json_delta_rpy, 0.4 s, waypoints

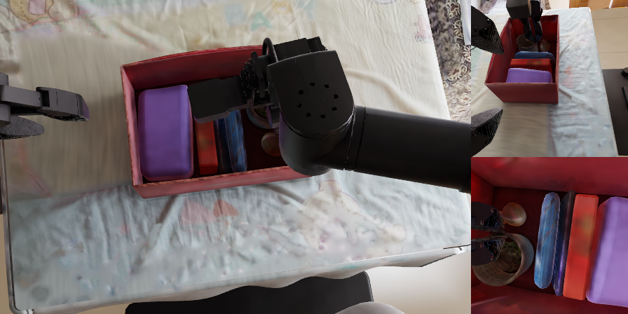R 437 -78 60, 1 0 -100, 100 10 1, 6. L 423 213 252, -1 -50 -87, 2 87 -50, 75. Camera 200 24 1014, 19 -3 -98, -14 -99 0

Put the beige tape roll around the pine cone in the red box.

{"right": {"position": {"x": -0.1, "y": 0.0, "z": -0.9}, "rotation": {"roll": 0.0, "pitch": 0.2, "yaw": 0.0}, "grip": 0.23}, "left": {"position": {"x": -0.1, "y": 0.1, "z": -0.1}, "rotation": {"roll": 0.0, "pitch": 0.1, "yaw": 0.0}, "grip": 0.83}}
